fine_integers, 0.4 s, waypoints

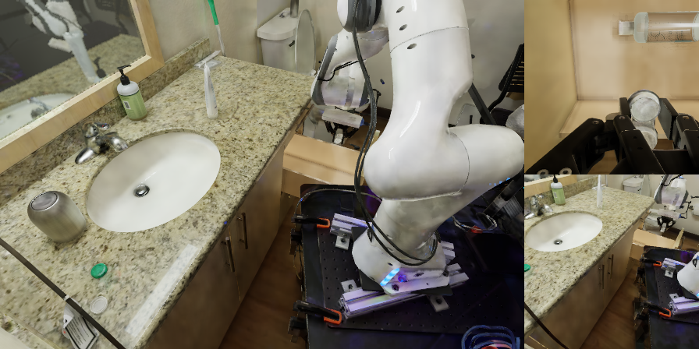R 573 14 -155, 0 -3 -100, 40 92 -3, 33. Camera -356 276 608, 68 4 -73, 6 -100 0
57256,1364,-15528,6449,30723,-450,3293

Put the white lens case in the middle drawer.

58738,1208,-33340,6286,30764,-14,28
